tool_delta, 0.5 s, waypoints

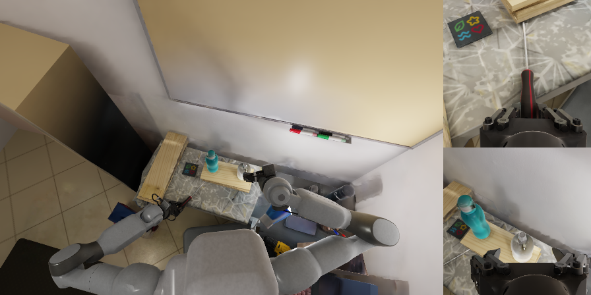R 135 984 353, -15 82 55, 96 0 26, 89. L -252 1327 260, 34 86 37, 73 0 -68, 25. Camera 1342, -1 90 43, 100 2 0

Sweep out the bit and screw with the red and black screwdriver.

L527499510500500500475
